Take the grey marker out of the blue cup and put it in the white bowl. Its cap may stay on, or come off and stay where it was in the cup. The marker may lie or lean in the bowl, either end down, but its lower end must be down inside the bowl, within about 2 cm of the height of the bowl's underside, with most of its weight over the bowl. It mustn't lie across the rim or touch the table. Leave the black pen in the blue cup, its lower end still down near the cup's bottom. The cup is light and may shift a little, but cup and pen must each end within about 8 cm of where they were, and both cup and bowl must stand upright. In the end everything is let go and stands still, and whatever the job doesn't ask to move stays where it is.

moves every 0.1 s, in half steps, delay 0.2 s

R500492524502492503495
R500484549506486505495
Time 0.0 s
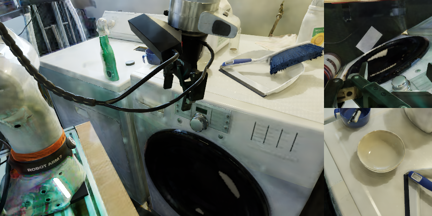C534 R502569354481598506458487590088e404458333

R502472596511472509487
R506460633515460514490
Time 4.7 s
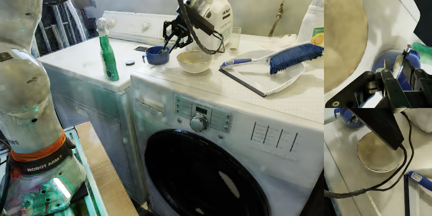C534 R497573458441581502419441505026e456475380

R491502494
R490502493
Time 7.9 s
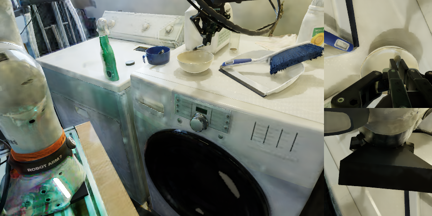C534 R532558425492599513405497468010e438460357

R497488492500496493490
R498488494501498494490
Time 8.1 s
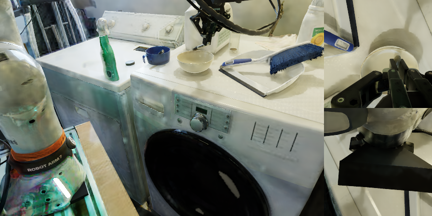C534 R532558425492599513405497468010e438459357

R498492497
R498496497
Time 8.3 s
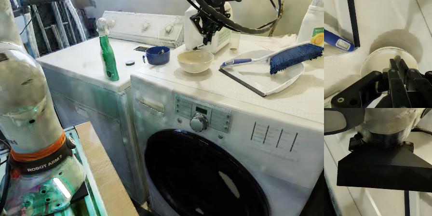C534 R532558424494599513406498467010e437459356

hold
hold
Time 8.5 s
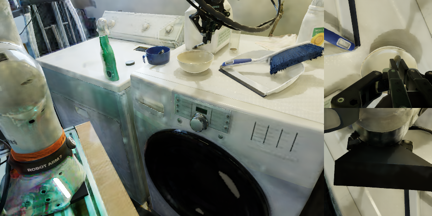C534 R532557424495599513406500467010e436459356

hold
R502502503
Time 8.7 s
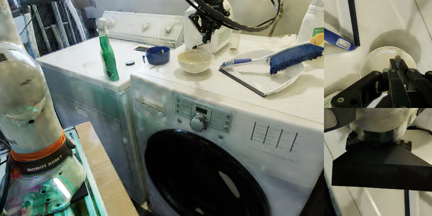C534 R531556424495599514406500466010e435459355

R502502503
R502500503
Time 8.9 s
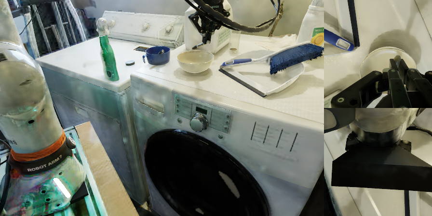C534 R531557424495599514406500466010e435459355

R502500503
R504500502
R504500502
R504500502
R504500502
R504500502
R504500502
R504500502
R504500502
R502500503
R502524503
R501548502
R501566502
R496578501
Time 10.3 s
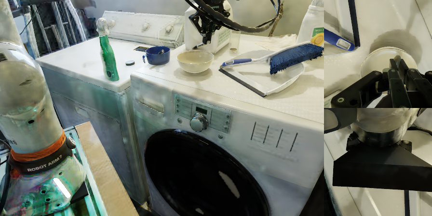C534 R532558424496599513406500466010e436459356

R493572500
R488560501
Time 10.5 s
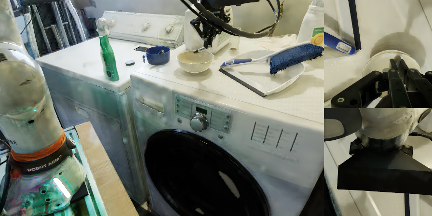C534 R533562424496599513406500467010e438459357

R487540502
R485526503
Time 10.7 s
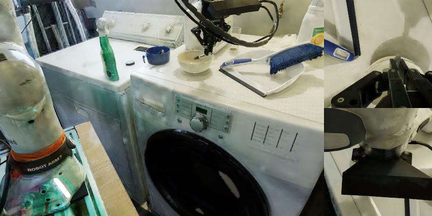C534 R533568423496599512406500467010e440460359

R485514503
R486506505
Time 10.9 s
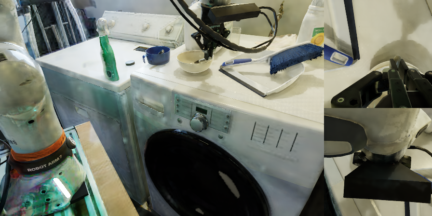C534 R533571423496599511406500467010e441461359

R485504503
R485504503
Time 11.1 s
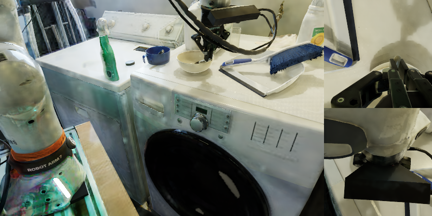C534 R533572423496599511406500467010e441461360

R485504503503498500530
R485504503503498500530
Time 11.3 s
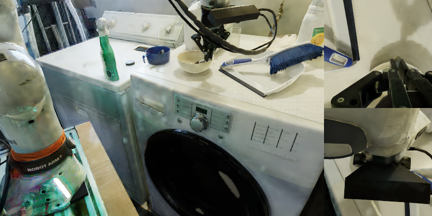C534 R533572423496599512406500467010e441461360

R487502502503500500529
R488500501503500500519
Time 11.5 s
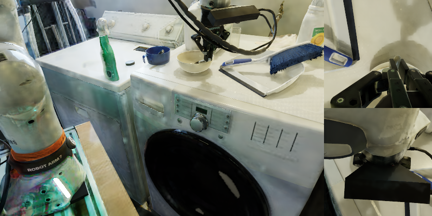C534 R533572424496599512406500467011e441461360

R492496499503500500510
R494494499
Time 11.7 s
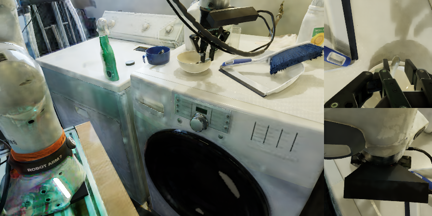C534 R533573424495599512406500466035e441461360

R496492498
R498494497
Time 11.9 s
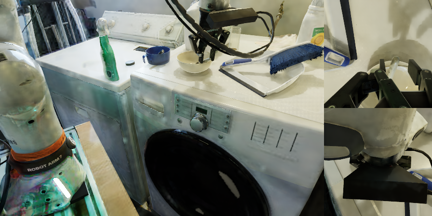C534 R532573424495599513406500466040e441461360

R499496498
hold
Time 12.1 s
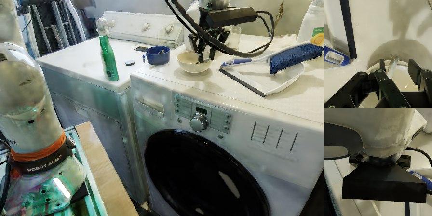C534 R532573424495599513406500466040e440460359

hold
hold
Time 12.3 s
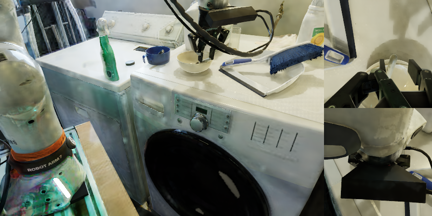C534 R532572424495599514406500466040e440460359

R502484499498500501513
R502464499498500501513
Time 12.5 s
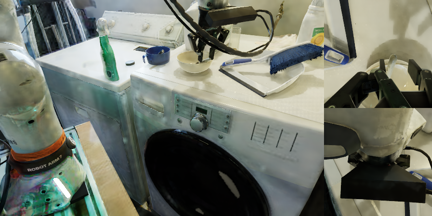C534 R532572424495599514406500466040e440460359

R502432499498500501535
R502404499498500501525
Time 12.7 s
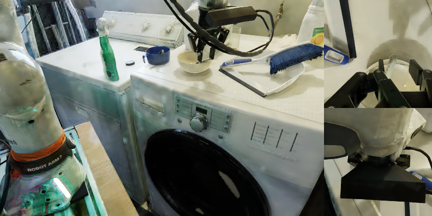C534 R532572424496599514406500466048e439460359

R503406498498500501535
R504418495496502501526
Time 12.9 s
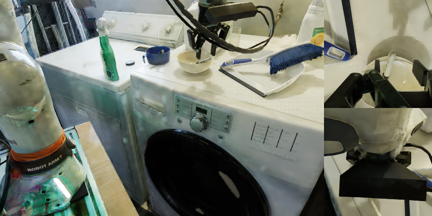C534 R531568424496599515406501466058e438460358

R505450489494502502516
R506476488491504501507
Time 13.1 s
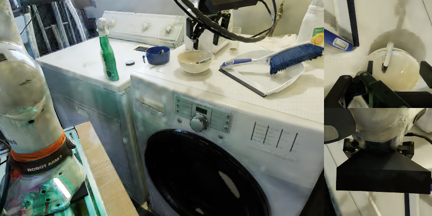C534 R531561425496599516406502465076e436459356

R509494489491504501500
R511500487491504501500
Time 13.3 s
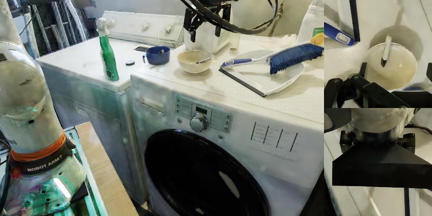C534 R531557425496598517407502465088e435458355

R509500489491504501500
R509500489491504501500
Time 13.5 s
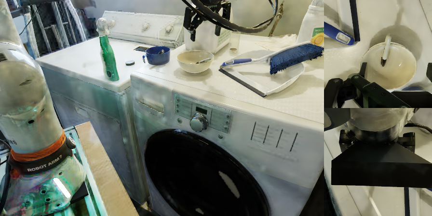C534 R530556425496598517407502465088e434458354

R510498493494504502500
R510498497
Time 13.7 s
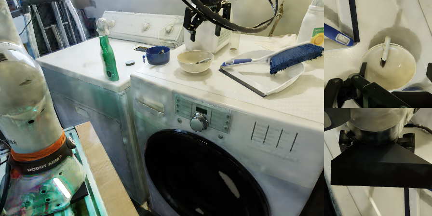C534 R530556425496599516406502465088e434458354

R510500500
R508504501
